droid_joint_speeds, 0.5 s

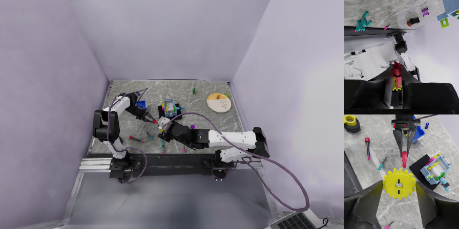R joints 79 71 56 -10 27 -8, 145 47 237, 59 71 -38, 81 -50 32, 65. L joints -8 99 70 -69 50 -53, 240 125 158, -19 -74 -64, 80 -50 34, 13. Camera -196 22 937, 53 -3 -85, -2 -100 2

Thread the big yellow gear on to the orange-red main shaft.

[-0.06, 0.06, -0.06, 0.18, -0.06, -0.06, 0.72, 0.00, 0.00, 0.00, 0.00, 0.00, 0.00, 1.00]
